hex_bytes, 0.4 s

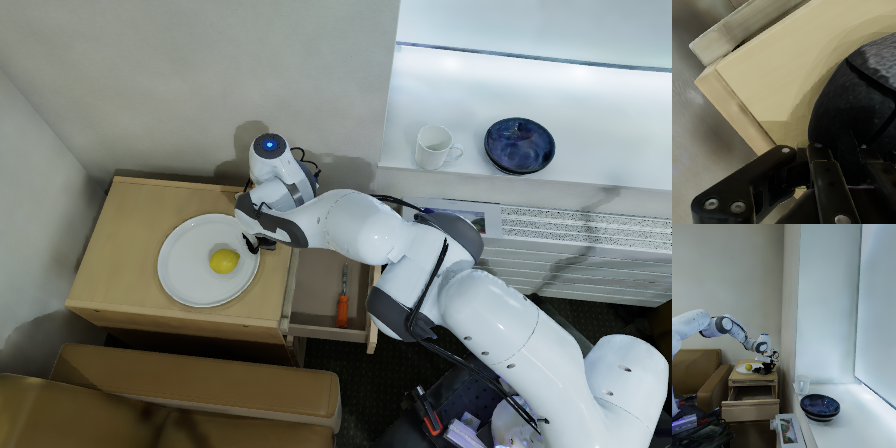R -199 1106 619, -16 98 13, -62 0 -78, 9. Camera 1321, -1 89 45, 100 1 0

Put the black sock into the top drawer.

8997A16047FF80B7FDFFF
